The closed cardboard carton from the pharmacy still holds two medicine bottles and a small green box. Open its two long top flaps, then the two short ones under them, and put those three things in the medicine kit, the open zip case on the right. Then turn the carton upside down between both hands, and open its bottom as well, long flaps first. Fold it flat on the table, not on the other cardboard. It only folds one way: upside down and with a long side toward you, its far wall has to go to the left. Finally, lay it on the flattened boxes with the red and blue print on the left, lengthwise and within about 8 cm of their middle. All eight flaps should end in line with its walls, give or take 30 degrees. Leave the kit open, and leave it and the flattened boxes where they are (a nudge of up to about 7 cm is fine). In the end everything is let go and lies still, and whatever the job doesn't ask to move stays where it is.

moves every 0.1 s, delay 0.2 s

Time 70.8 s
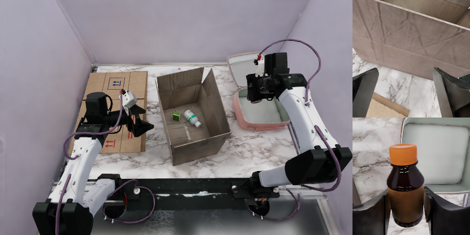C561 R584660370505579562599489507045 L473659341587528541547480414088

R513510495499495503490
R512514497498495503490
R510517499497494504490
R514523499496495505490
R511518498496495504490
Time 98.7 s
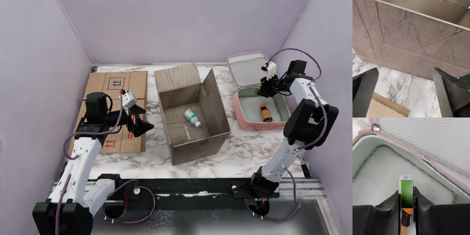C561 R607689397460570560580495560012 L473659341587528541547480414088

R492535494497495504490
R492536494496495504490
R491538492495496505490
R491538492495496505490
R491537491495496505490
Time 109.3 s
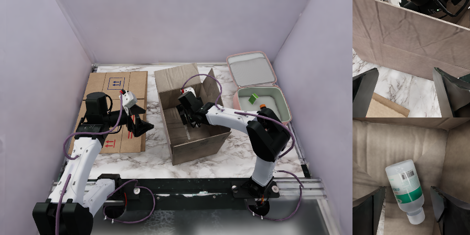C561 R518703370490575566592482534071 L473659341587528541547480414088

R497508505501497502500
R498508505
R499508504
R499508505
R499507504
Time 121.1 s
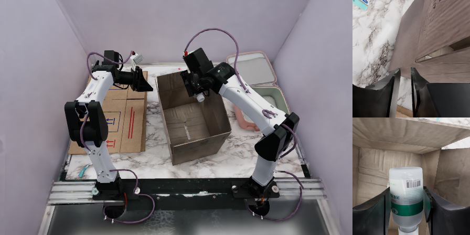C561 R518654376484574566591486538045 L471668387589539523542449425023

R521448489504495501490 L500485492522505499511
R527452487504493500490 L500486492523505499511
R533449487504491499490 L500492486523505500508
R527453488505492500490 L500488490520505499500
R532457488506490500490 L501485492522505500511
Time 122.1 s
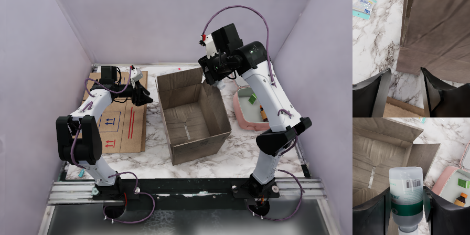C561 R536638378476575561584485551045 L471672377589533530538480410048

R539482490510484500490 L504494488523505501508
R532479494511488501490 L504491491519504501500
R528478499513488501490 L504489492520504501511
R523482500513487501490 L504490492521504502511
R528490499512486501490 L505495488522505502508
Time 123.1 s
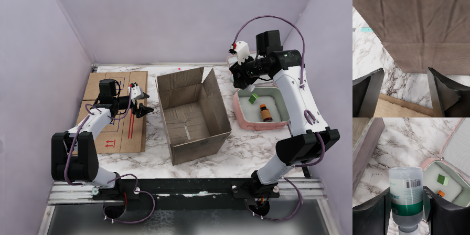C561 R564647379467577555572483567045 L471675369590526536533514407072

R517491501512491501490 L505494493520504503500
R513492502512490501490 L504495493521504503500
R516499502511490502490 L504500489521503503500
R514494501511492501490 L504497492518503503500
R512496502511493501490 L504494493520503503500
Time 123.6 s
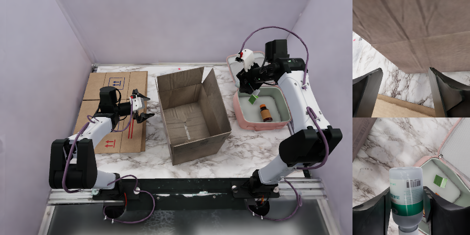C561 R573657380463577552567484572045 L472677365590522537529531410074

R510499504511492501490 L504494493521503503500
R512507504509492502490 L504499490522503503500
R510500503509494502490 L503498493518502503500
R510503505509494502490 L503496494519502503500
R507509507508493502490 L503495493521503503500
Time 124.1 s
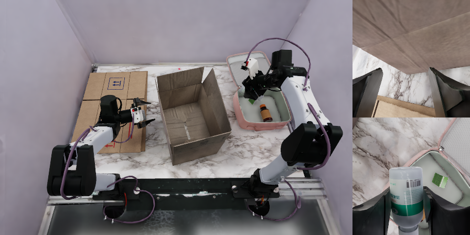C561 R582668381460577550565485575045 L473680360591519538525547415074

R509519507506493502490 L504499489522503503500
R507513506505494502490 L504497492518502503500
R508514506505495502490 L504496492519503503500
R506514507506495503490 L504495492521503503500
R508520507506495503490 L504499488522503503500
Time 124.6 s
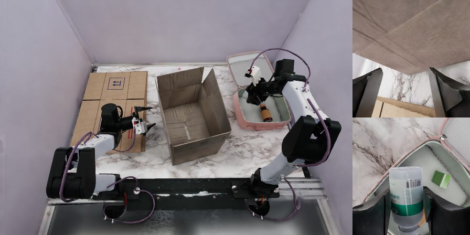C561 R588679381457576548563487577045 L474682357591516538521561424074

R506514506505495503490 L504499490518502502500
R503516506505495502490 L505498490521503502500
R500516507506495502490 L506498489523503502500
R498515506507496502490 L506501488522503502500
R497518505506497502490 L505498492517502502500
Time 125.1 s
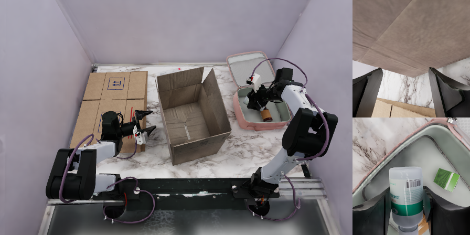C561 R593692382455576546562489578045 L475684352592511538517575436074

R497514506507497501490 L503491499513501501500
R496509508507497501490 L502490502510500500500
R496504509507497501490 L501494501506500500500
R496501509507497501490 L501496500504500500500
R495498508507498501490
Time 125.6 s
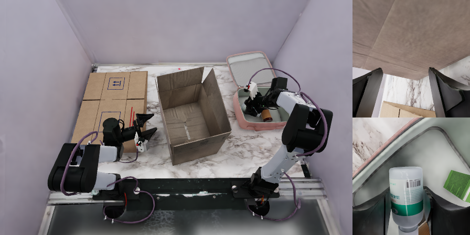C561 R593704381454576545561490579045 L476685350593507537515584447074

R495496507506498501490
R495495506506498502490
R495497504504498501490
R495499502503498501490
R495502500
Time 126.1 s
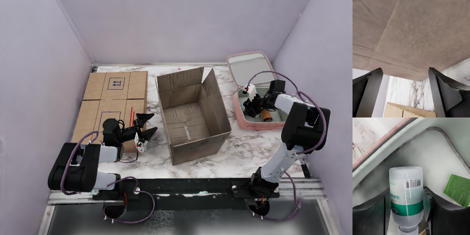C561 R593708383453574548560487579045 L476684349593506537514585449074

R496503499
R496503498500499501517
R496503497500499501517
R495503497499499501517
R494503493497499501500
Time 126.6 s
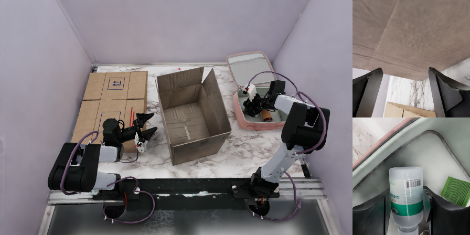C561 R593708384453573550560485579045 L476684350593506537515585450074

R495503492497499501500
R494503492497499501500
R495503492497499501500
R495503492497499501500
R495503493497499501500
R495503493497499501500
R495503493497499501500
R495503493497499501500
R495503493497499501500
R495503493497499501500
R495503492497499501500
R495503493497499501500
R495503493497499501500
R495503492497499501500
R495503493497499501500
R495503492497499501500
R495488493497499501500
R495473493497499501500
R495459493497499501500
R495456496
R497441503
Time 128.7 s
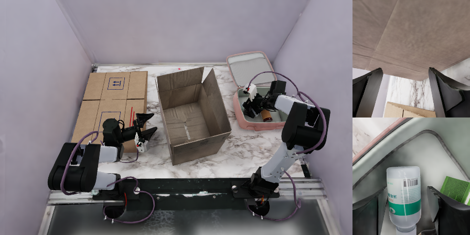C561 R593708383452573549560487579061 L476684350593506537515585450074

R498430507505499499500
R498426508505498500500
R492433506501496506500
R486444499496494512500
R474454491491491518486
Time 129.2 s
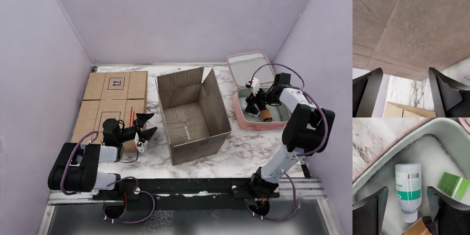C561 R593696383451574545560492579061 L476684350593506537515585450074

R466464485487489522486
R456471479485489523472
R450471476486489524482
R456470480491491519487
R454471483493491519482
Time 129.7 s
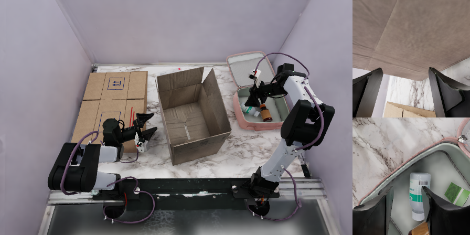C561 R586687381435569531553513584037 L476684350593506537515585449074

R454475485494492518482
R455477487495493518487
R452481486494493518486
R451485484493494519487
R452490481491495519493
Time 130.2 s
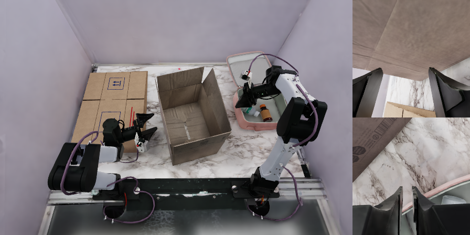C561 R571685375421559516541532586010 L476684350593506537515585449074

R451495479489495520500
R452496481490495521500
R456495485492496520500
R462494486492496520500 L507508494
R470491488493497519500 L512515488
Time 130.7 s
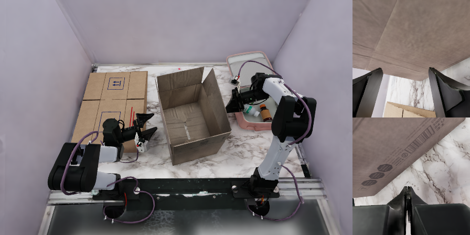C561 R555688367411545501526550583000 L476684350593506537515585449074

R475489490494497518500 L515518486
R480487490495497516500 L512513491
R480483491497498512500 L511498500505497499500
R481481492498499510500 L511490506506497498500
R482479495500500508500 L510486508506497498500
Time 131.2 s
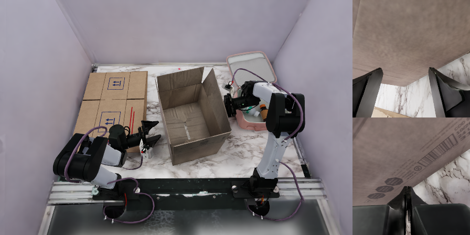C561 R547692363405530493514561578000 L481692343594510534511583445074

R486478499502500506500 L506489509504497498500
R488476502503501505500 L505490509503497498500
R489475502503501505500 L506490509503498498500
R487474501503501505500 L508490509503499498500
R486472500504501505500 L509489510503499498500
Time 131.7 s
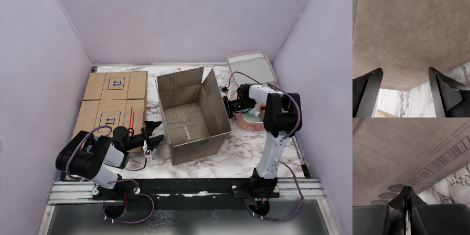C561 R543694360404526491510565575000 L484691343593509535512584447074

R488471501505501505500 L508489511503499498500
R491470503505501505500 L505489510503499498500
R493471504505501505500 L503490509503499498500
R493471503504500505500 L503491508502500498500
R493471503505500505500 L504491508502500498500
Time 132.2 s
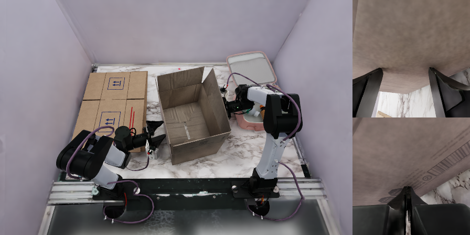C561 R541694359404526491511566575000 L486691344593509535512585448074

R493471502505500505500 L504491508503500498500
R493472502505500505500 L503492506502500498500
R493476502503500505500 L504493502
R493482501501500505500 L504494498502503499500
R494489501499500505500 L505496495501504499500
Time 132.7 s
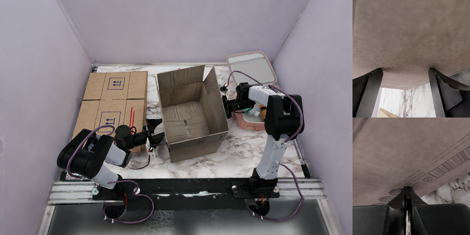C561 R541691360404526492511563577000 L486690346592508538514585449075

R494491500499499505500 L505497494501504499500
R494491501499499505500 L505497495501504499500
R494492500499499505500 L505497495501504499500
R494494499499499505500 L505498494501504500500
R494497497498499505500 L504500494500504500500
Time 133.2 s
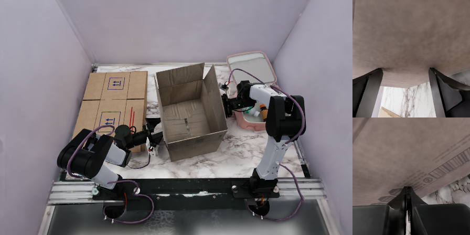C561 R541688361404526493511562578000 L486689347592506539516585450075

R494497497498499504500 L504501494500504500500
R494497497498499504500 L504501494500504500500
R494497497498499504500 L504501494500504500500
R494497497498499504500 L504501494500504500500
R494497497498499504500 L504501494500504500500
R494497497498499504500 L504501494500504500500
R494497497498499504500 L504501494500504500500
R495497497498499504500 L504501494500504500500
R495497497498499504500 L504501494500504500500
R491485494497500506500 L507486493500509500500
R487473491496501508500 L510471491501513500500
R487456491496501508500 L510454491493513498500
R488443490496501508500 L510442489486512496500
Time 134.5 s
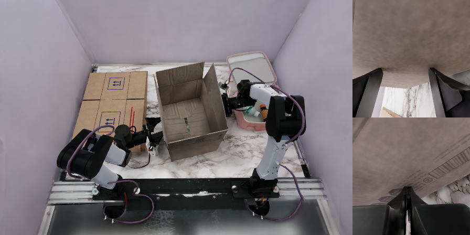C561 R541687361404526493511562578000 L486687348592506539516585450075

R489447488492501507500 L510447489478511495500
R489454487487500506500 L509456490471510494500
R489464482482500506500 L507469492467509494500
R488467480479501507500 L505476494465507494500
R488467478478502507500 L503479494465506493500
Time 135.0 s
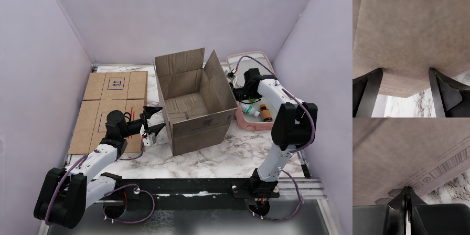C561 R541670364403523500514558580000 L487666347595505531516577438075

R488464479478502508500 L503478494466505493500
R489466480478503509500 L503481493467505492500
R489471482477503510500 L504483494467505492500
R490476483477504511500 L504488495466504492500
R490478484477504512500 L504491496466503492500
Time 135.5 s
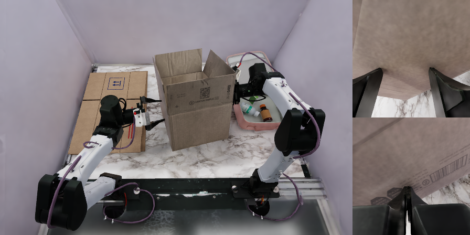C561 R541660362403523505520571568000 L486655348596506526520549415075

R490480484477504513500 L504494497465502492500
R490480486478503513500 L503496498466501491500
R491481487479503513500 L504495498467501491500
R491482489480503513500 L505494499468501491500
R492483489481503512500 L506491499469500492500
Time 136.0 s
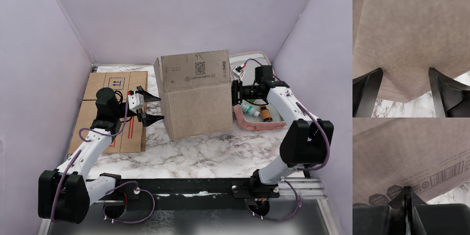C561 R542656359403518513522586547000 L486651348597504522521513403075

R492482490483503511500 L506489500470500492500
R491482492484503510500 L506488500470499493500
R491484493485503508500 L506488501469499493500
R492486495486504507500 L506489502468498493500
R492487497487505506500 L507490503468497494500
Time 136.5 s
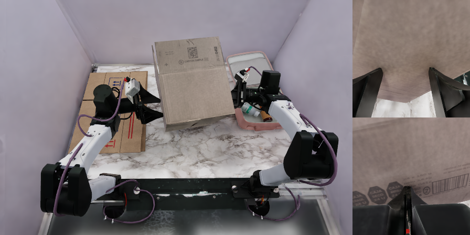C561 R542650356402509518513596523000 L485647347598502520520477405075

R492489499489506505500 L507491503468496493500
R492489501490508504500 L507490505468495493500
R492488503493509503500 L507490506467494492500
R492488505494510503500 L507489508467493492500
R492488507496510502500 L507488509468492491500
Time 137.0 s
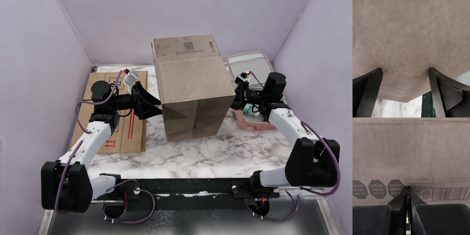C561 R543644352402503518504600504000 L485643345599502517515445418075

R492489508497510502500 L506487510468490491500
R492488509499510501500 L506486511468489491500
R493488510500510501500 L506485512468487490500
R493487511502510500500 L506483513468486490500
R493484513504510500500 L506482514469484490500
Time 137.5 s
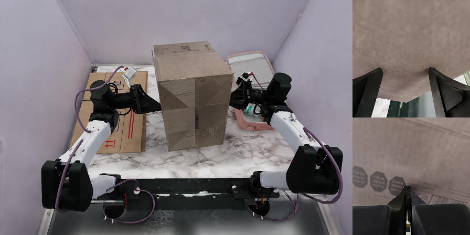C561 R543638350402502518500600494000 L485639343599501516510419442075

R493485514505510499500 L506483514469483491500
R493486515505510499500 L506484515468481491500
R493491515504511499500 L506489515467481492500
R493495516504511499500 L506494515466481492500
R494501517504511499500 L506501515466483493500
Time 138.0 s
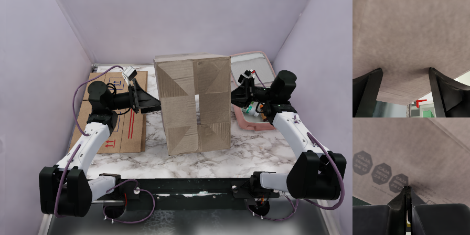C561 R543632348402501519500600493000 L485634342598500521506404472075

R494504518504511499500 L507506514466484494500
R494510519504511499500 L507514511465485494500
R494515519504511499500 L508519507465487494500
R494522519504511499500 L508525504465490495500
R494529519504511499500 L508529502465493495500
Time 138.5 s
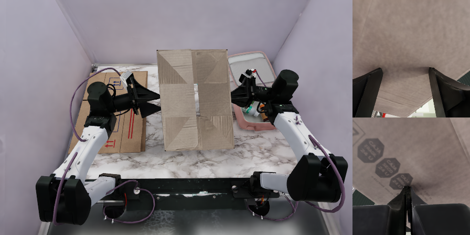C561 R543631347402501519499600493000 L485633344595503532501400507075

R494537520504511499500 L508534501465495495500
R494542521504512499500 L509537498466497494500
R494551523503512499500 L509541497473498495500
R494559525503513499500 L508545497480499496500
R495557525503513499500 L508539498488499496500
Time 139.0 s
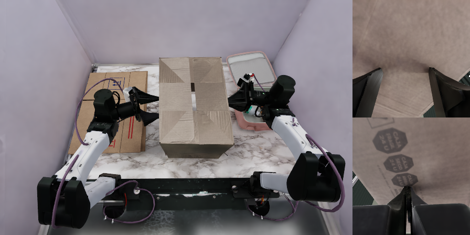C561 R543637346401500517499600494000 L485644345592512537494411544075

R495552525504513499500 L507531499496500497500
R495546525506513498500 L507523500502500497500
R495544526506514498500 L506521502506500498500
R496545527505515498500 L505521502507500498500
R496538525505515498500 L505513501507500498500
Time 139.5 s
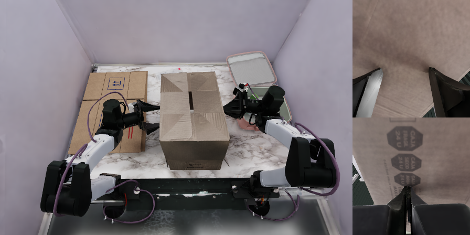C561 R543652347401501517499600491000 L485662345592517535491422561075

R497530527506516498500 L503505501507500499500
R499526530505518498500 L502502501506499499500
R499524529504518498500 L497500499505499499500
R498523527502517499500 L493499498505499499500
R498521525502517499500 L490498497504499499500
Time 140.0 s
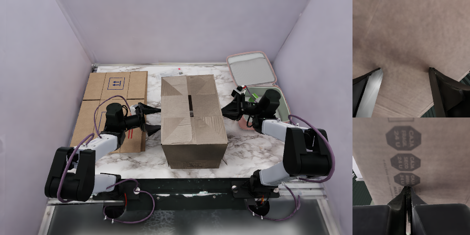C561 R543658349401500517499600494000 L485668347592516536491421560075

R498519524502516499500 L488499497504499499500
R500517523501516499500 L487499497504498500500
R502516524501517499500 L487500497503498500500
R503514524501517499500 L486502498503497501500
R504508524502516499500 L488503498502497501500
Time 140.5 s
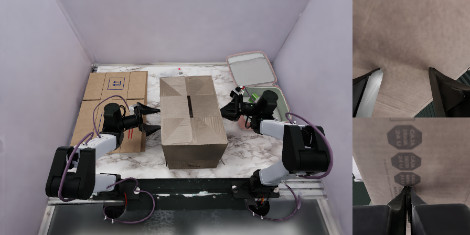C561 R542661350402501518500600495000 L483667346593514533491420559075

R504502522503514499500 L490505500502496502500
R504500519503511499500 L491507501501495502500
R504500515501509499500 L492507502501495502500
R504500512500507500500 L492508503500495502500
R503500508499505500500 L492508503500494502500
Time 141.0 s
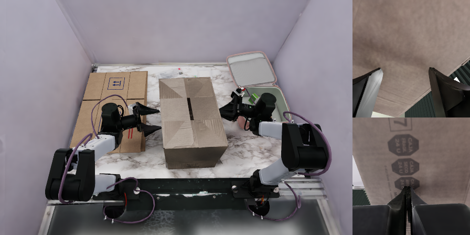C561 R542664353403501526500600496000 L482665344594512531491419558075

R502499505 L493508502499495502500
R501499502 L496507501499496501500
L498506502499497501500
L499504503
L499502503
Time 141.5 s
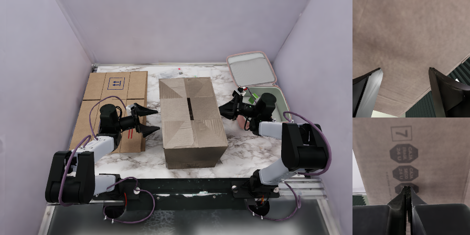C561 R542664356405501532500600497000 L480666344593513534491418557075

L500501503
hold
hold
hold
hold
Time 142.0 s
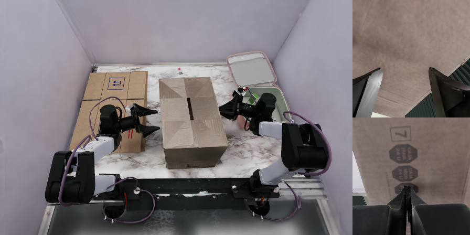C561 R542664356405502532500600496000 L480667345592514536490418557075

hold
hold
hold
L500498500
L500498500
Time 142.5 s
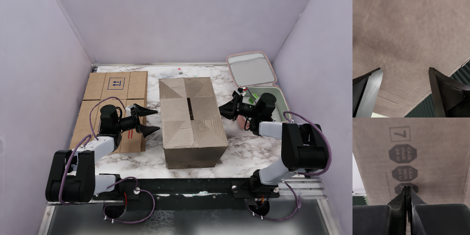C561 R542664356405502532500600495000 L480668345592514536490419557075

L500485496504500507500
L499472493507499515500
L499462492510499522500
L499460491512498526500
L499477490506498528500
L501491489500497529500
L501492489500497530505
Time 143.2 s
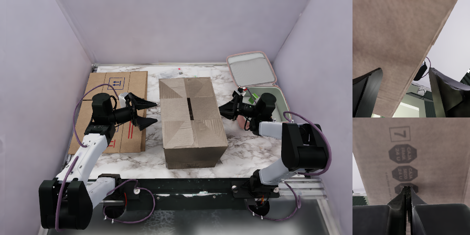C561 R542664356405502532500600495000 L480651345588522542503409541075

L501486489503497530505
L501482490506497531507
L501481492507497531500
L506483495506497531506
L509484497506496531500
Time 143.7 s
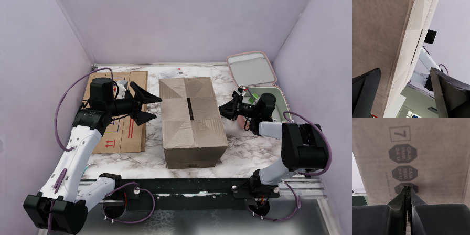C561 R542664356405502532500600495000 L482642343578542546528410534080

L517488499507495531505
L522490500508494530500
L514497502506493524500
L516503505506492523500
L518506507507492522500
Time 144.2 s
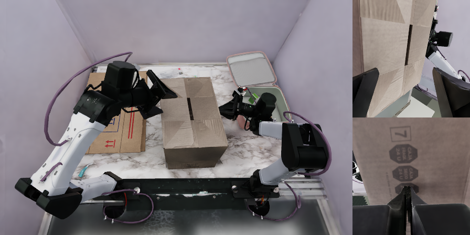C561 R542664356405502532500600496000 L494631341562560551558422521087

L525503507509493521500
L531505506509494520500
L527506509509492519500
L524505510509492518500
L514503508508492514500
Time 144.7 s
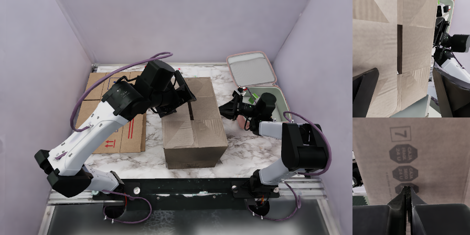C561 R542664356405502532500600496000 L508633342546568557575436516087

L508503507507493512500
L504501505507493511500
L506498504506494510500
L507499503506495509500
L503501502504496508500
